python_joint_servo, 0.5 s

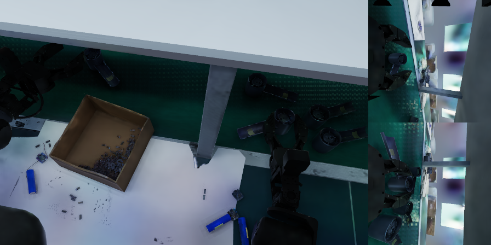R joints 13 -16 -16 -95 -16 -3 14, 536 -409 71, 99 2 -13, 2 -100 5, 60. L joints -8 25 -2 -94 22 16 -16, 633 251 129, 93 -32 -18, -33 -94 0, 82. Camera 120 -183 770, 45 8 -89, 17 -99 0
right.servo_j([0.234, -0.272, -0.271, -1.656, -0.271, -0.058, 0.245])
right.gripper.move(0.060)
left.servo_j([-0.147, 0.442, -0.031, -1.644, 0.389, 0.271, -0.284])
left.gripper.move(0.082)

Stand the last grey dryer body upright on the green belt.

right.servo_j([0.186, -0.309, -0.221, -1.528, -0.339, -0.143, 0.213])
right.gripper.move(0.019)
